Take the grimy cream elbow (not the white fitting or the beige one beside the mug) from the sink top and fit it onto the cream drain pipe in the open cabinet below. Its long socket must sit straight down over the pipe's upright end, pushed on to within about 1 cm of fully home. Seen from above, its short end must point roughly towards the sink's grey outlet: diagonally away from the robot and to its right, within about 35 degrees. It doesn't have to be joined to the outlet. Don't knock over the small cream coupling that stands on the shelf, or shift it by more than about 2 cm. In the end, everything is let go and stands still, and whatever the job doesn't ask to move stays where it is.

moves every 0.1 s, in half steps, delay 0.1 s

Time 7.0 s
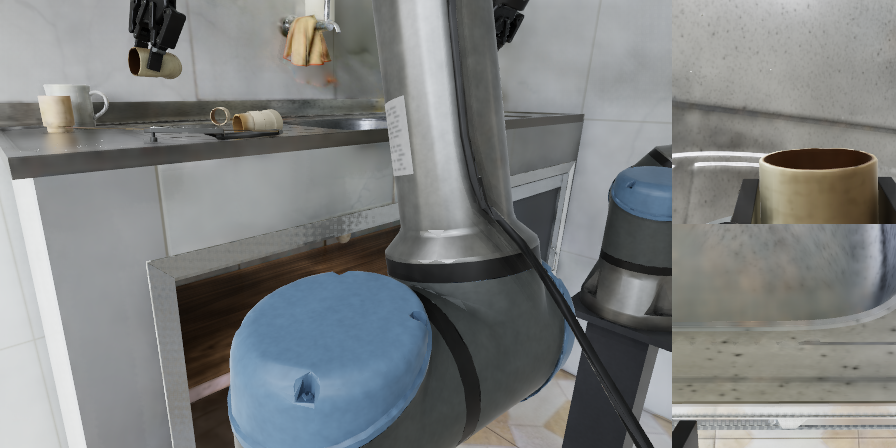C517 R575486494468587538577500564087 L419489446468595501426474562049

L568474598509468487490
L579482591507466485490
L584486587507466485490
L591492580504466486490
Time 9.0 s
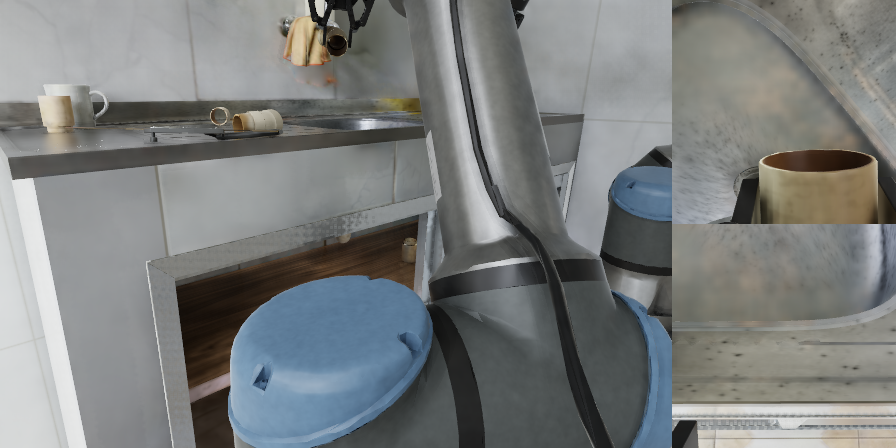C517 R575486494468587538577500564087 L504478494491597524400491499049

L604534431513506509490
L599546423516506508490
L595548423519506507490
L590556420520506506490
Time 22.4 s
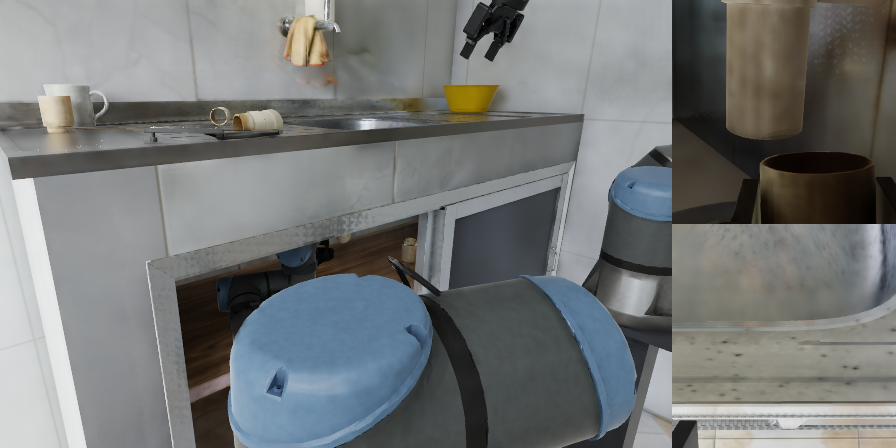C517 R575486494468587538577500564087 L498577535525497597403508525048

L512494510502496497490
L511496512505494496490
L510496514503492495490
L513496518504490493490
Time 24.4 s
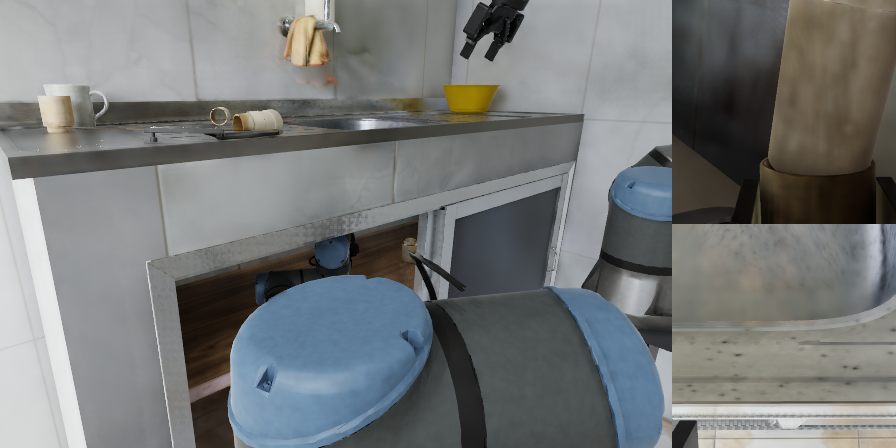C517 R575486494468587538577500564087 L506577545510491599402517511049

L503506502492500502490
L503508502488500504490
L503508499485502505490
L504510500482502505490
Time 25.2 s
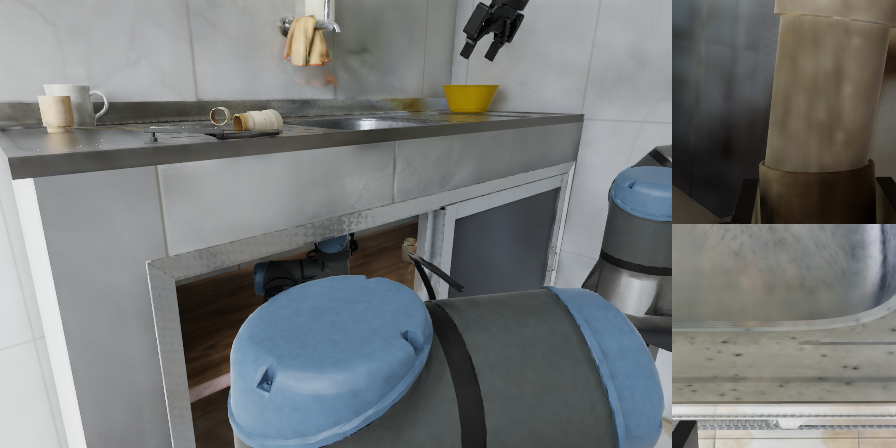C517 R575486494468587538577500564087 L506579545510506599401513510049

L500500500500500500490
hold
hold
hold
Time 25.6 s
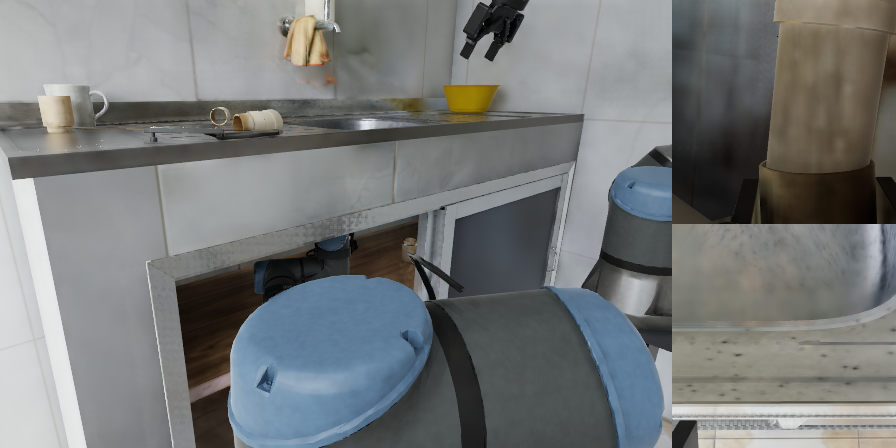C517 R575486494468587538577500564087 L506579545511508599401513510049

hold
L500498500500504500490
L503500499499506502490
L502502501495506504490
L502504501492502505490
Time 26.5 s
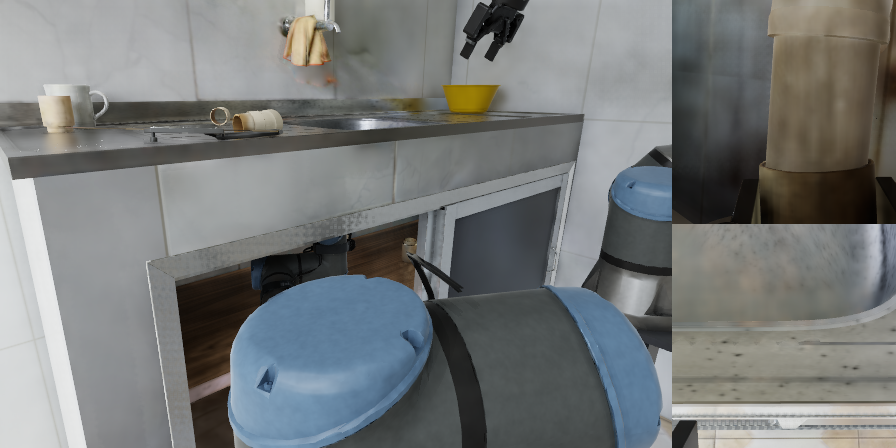C517 R575486494468587538577500564087 L506580546513513598401509512049

L503510499497500508490
L503512499497500508490
L503514499497500508490
L503516499497500508490
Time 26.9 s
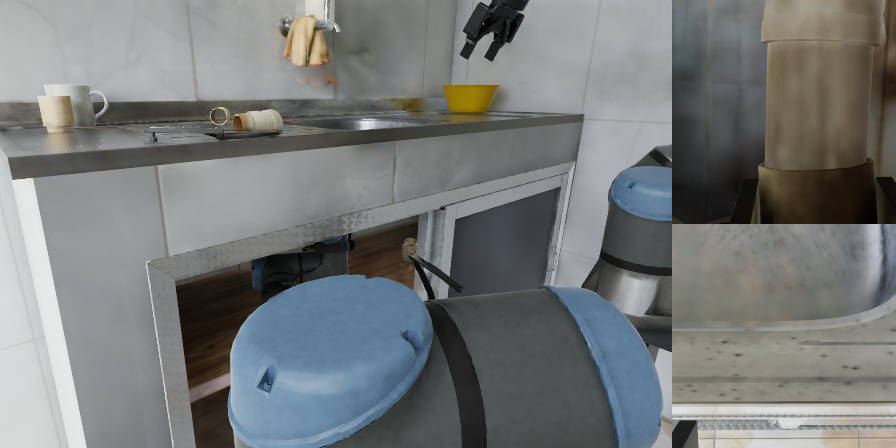C517 R575486494468587538577500564087 L506581546512515598401505512049

L502514501498500506490
L502512501497500505490
L500512500
L501512498498500503490
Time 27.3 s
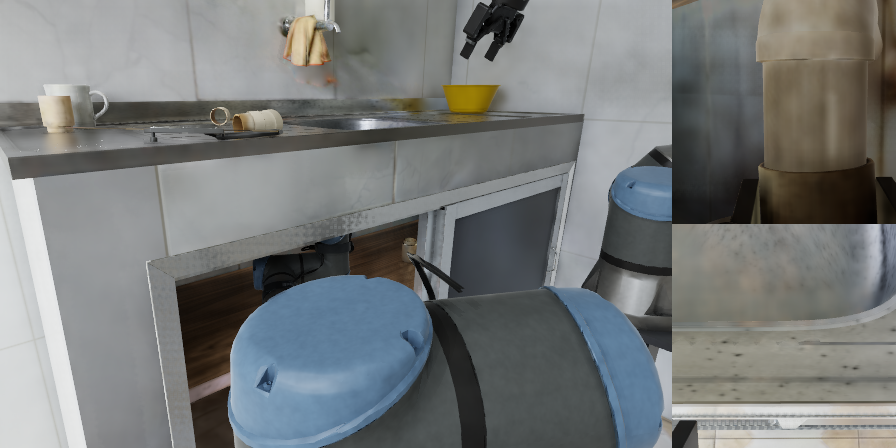C517 R575486494468587538577500564087 L506583546512516598401501512049

L501508498
L500508500500500504490
L500506500
L500506500
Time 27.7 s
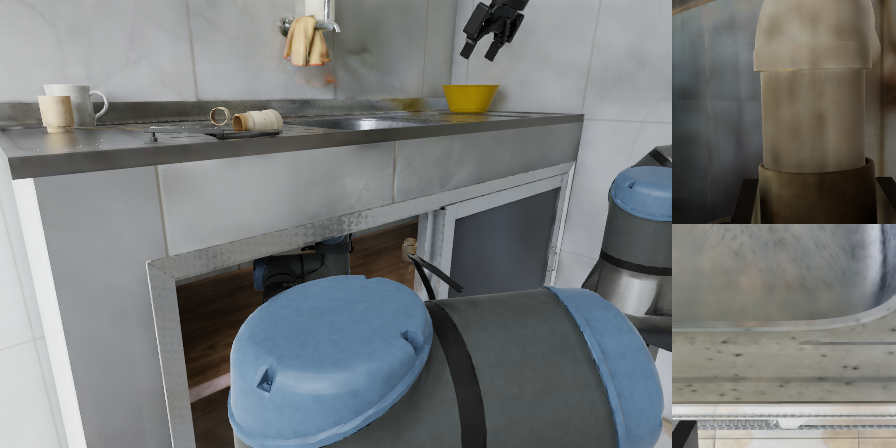C517 R575486494468587538577500564087 L506583546512517598401499512049

L500506500
L500506500
L500506500
L500506500
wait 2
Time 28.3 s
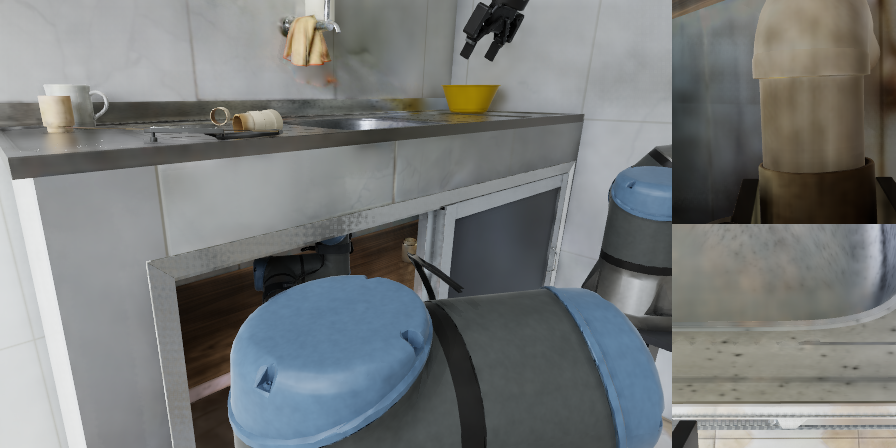C517 R575486494468587538577500564087 L506584546511517598401499512049

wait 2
L500502500500510500490
L500502500500520500490
L501502498500534500490
L502496501500538500490
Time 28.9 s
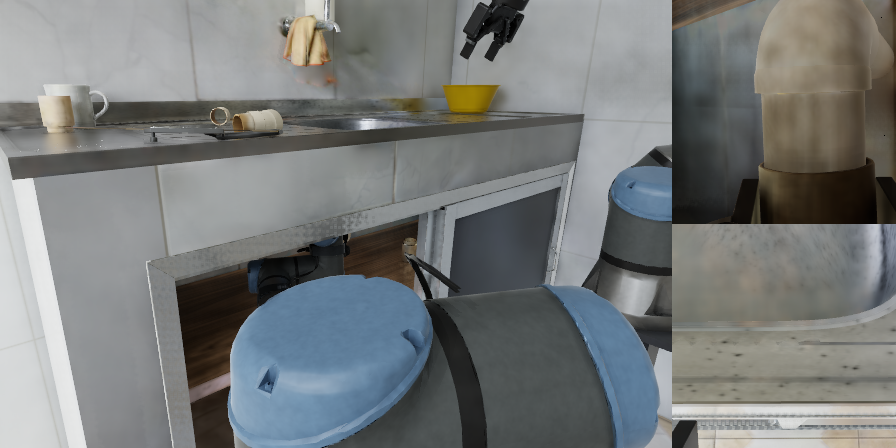C517 R575486494468587538577500564087 L507585545519518597402499520049

L502494501500542500490
L502492501500542500490
L501492498502542501490
L500494500502542501490
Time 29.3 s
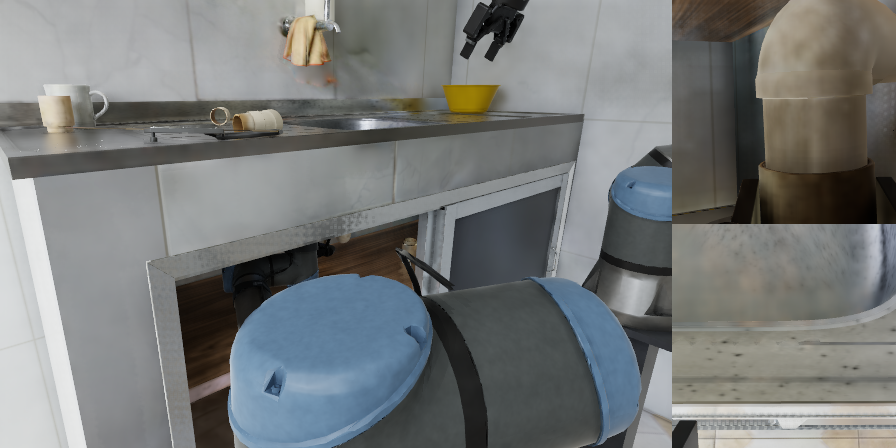C517 R575486494468587538577500564087 L507586545543518588410499544049

L500494500502542501490
L502494501500544500490
L501494498500542500490
L501494498500542500490
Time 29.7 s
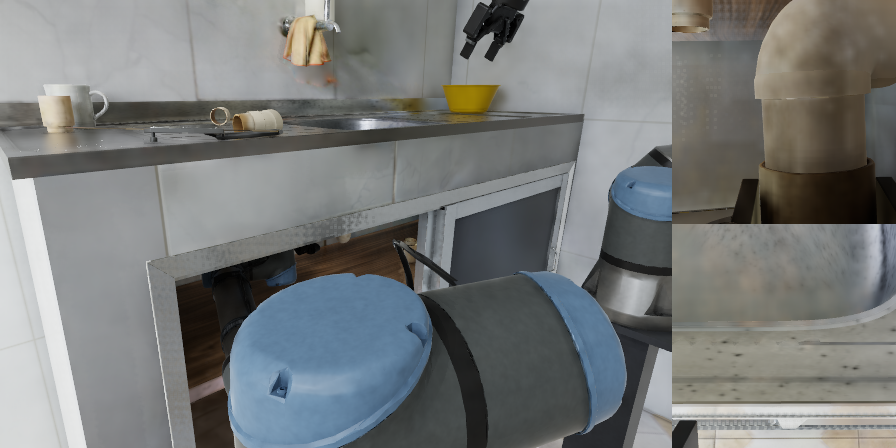C517 R575486494468587538577500564087 L508586545566518573426499567049

L499496497500536500490
L498496499500532500490
L498496499500524500490
L499496502500520500490
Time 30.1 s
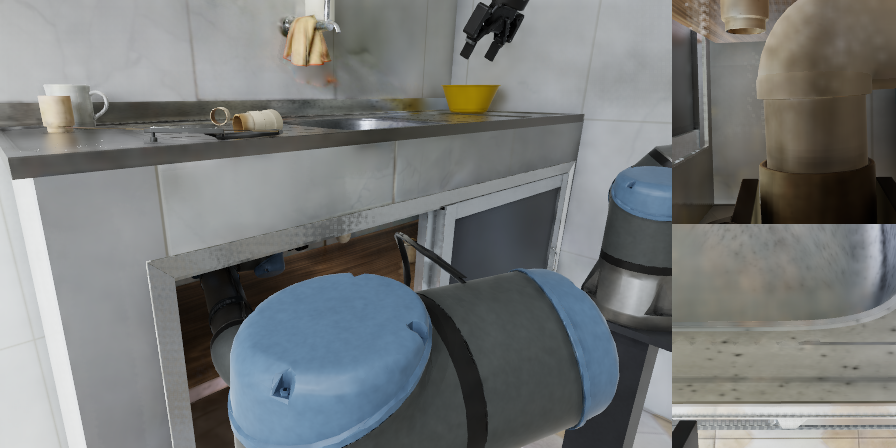C517 R575486494468587538577500564087 L508586544580518557442499582049

L499496502500516500490
L499496502500514500490
L500496500500512500490
L498496499502510501490
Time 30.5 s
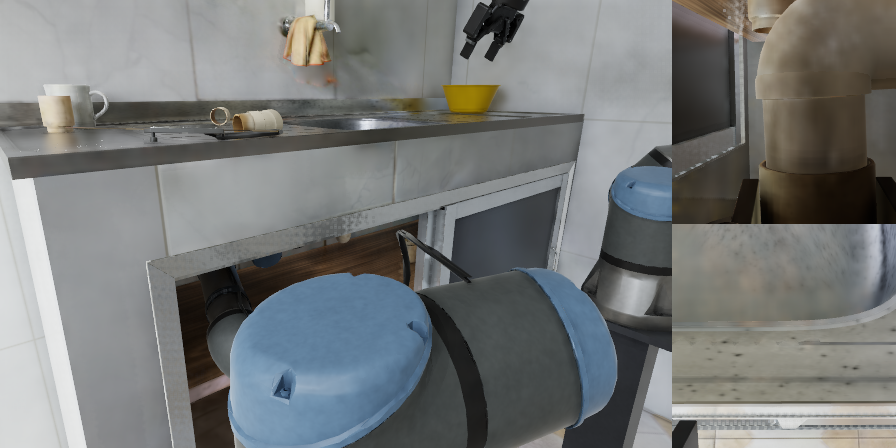C517 R575486494468587538577500564087 L508586544586517548451499587049

L498496499502506501490
hold
L497496501
hold
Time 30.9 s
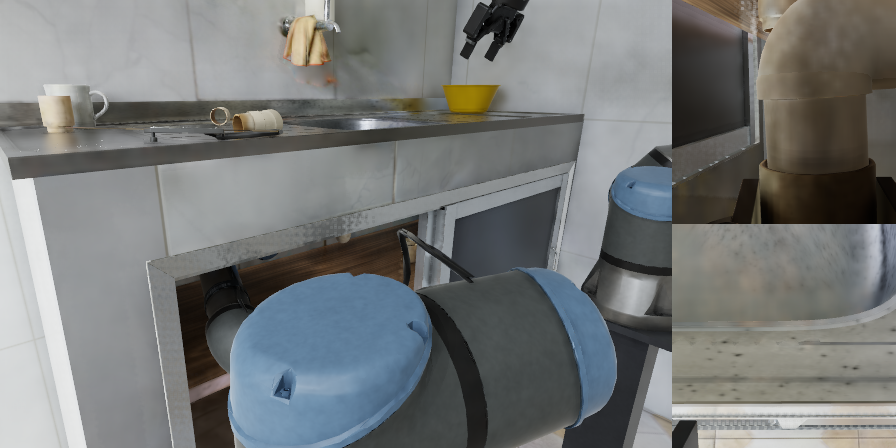C517 R575486494468587538577500564087 L508586544588517545455499589049

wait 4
L497496501500500500518
L497496501500500500518
L497496501500500500518
L499496502500500500512
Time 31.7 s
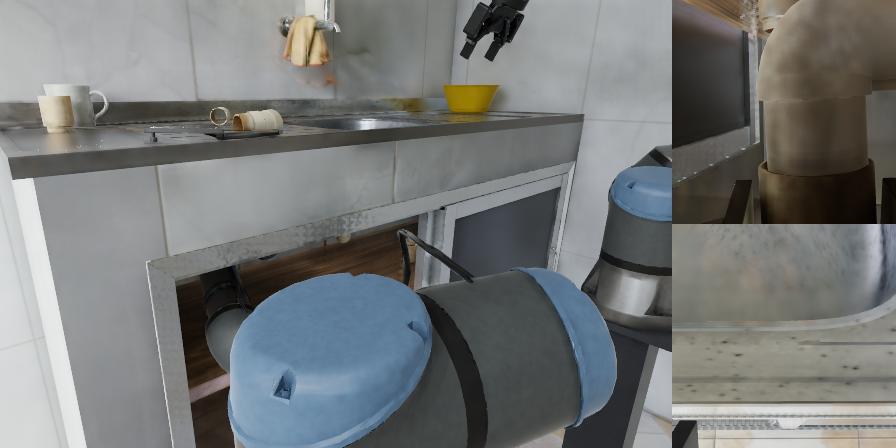C517 R575486494468587538577500564087 L508586544588517545455499589060

L500496500
hold
hold
hold
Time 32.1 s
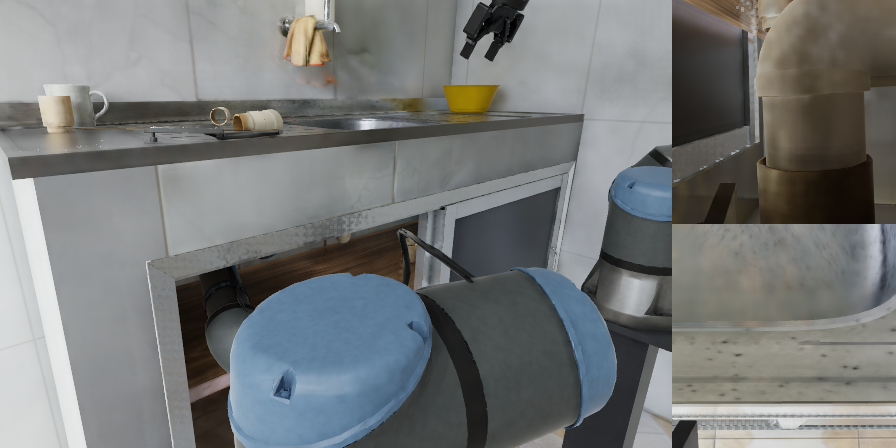C517 R575486494468587538577500564087 L508586544588517545455499589066

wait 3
L492498497
L485496493
L463490483500488500500
L448488474500476500500
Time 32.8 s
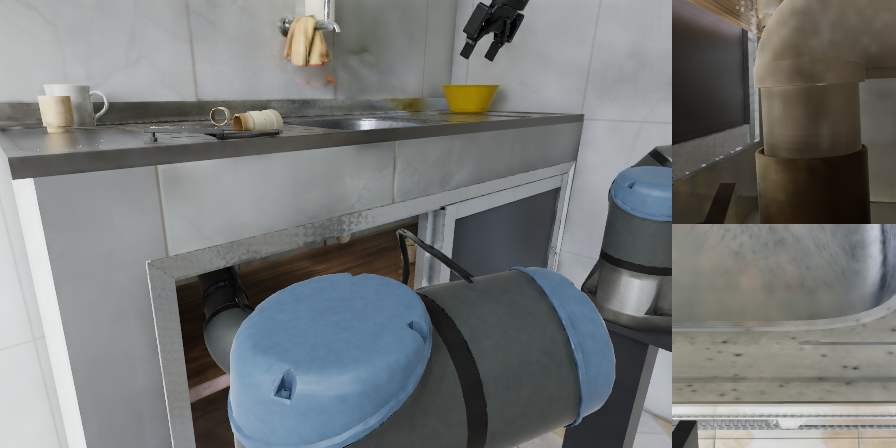C517 R575486494468587538577500564087 L506584544587517545454498589066

L433486467500466500500
L433484467500466500500
L456492479498478499500
L482500491498492499500
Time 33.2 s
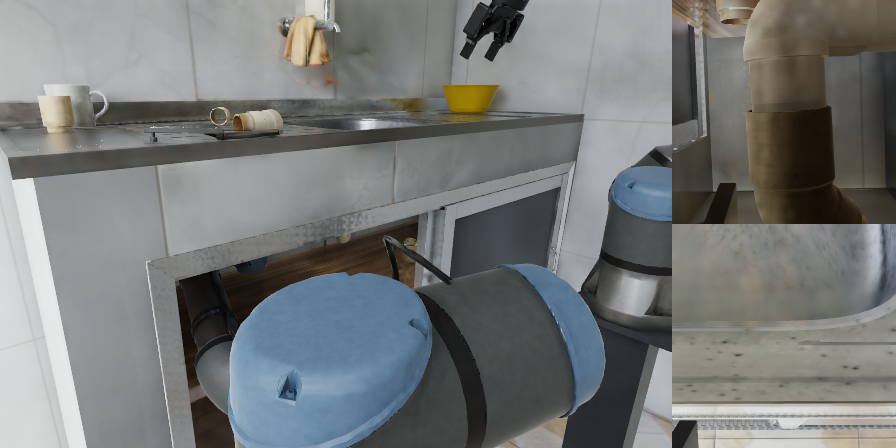C517 R575486494468587538577500564087 L495581538577517561439498579066

L500508500
L502506501
hold
hold
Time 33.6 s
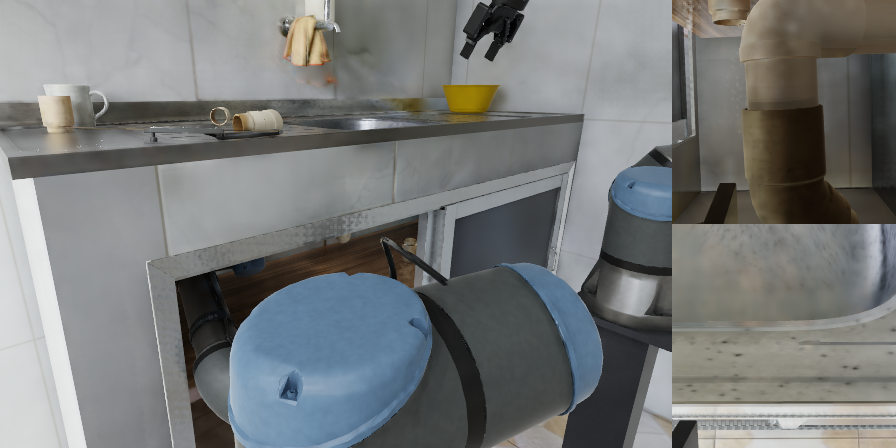C517 R575486494468587538577500564087 L494581538577517562437498578066

hold
hold
hold
hold
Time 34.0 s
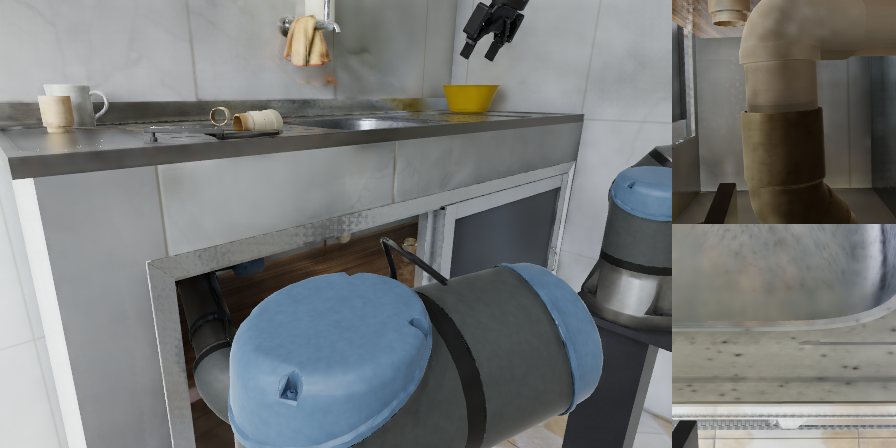C517 R575486494468587538577500564087 L494581538577517562437499578066

hold
hold
hold
hold
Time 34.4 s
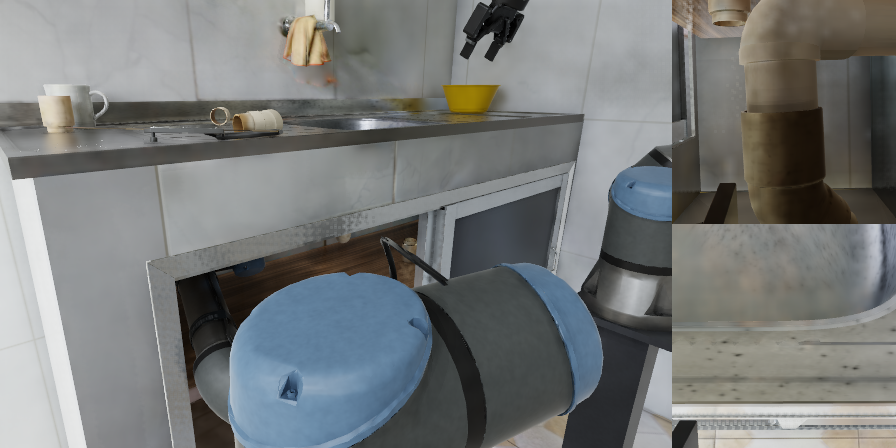C517 R575486494468587538577500564087 L494581538577517562437499578066

hold
hold
hold
hold
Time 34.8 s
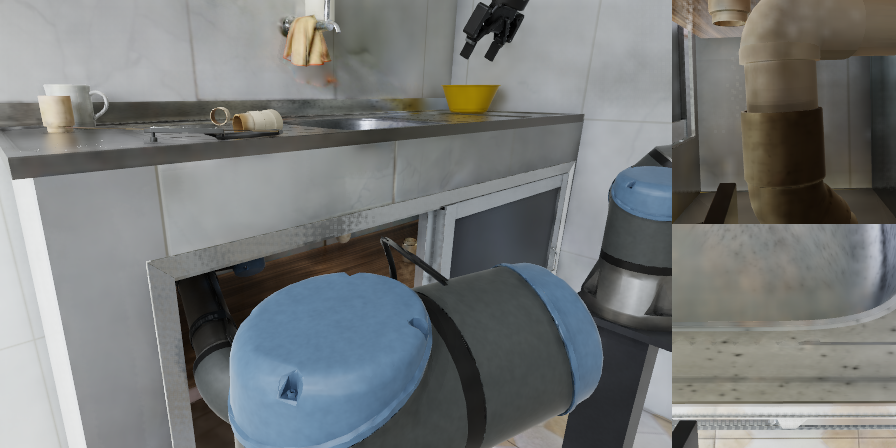C517 R575486494468587538577500564087 L494581538577517562437499578066

done
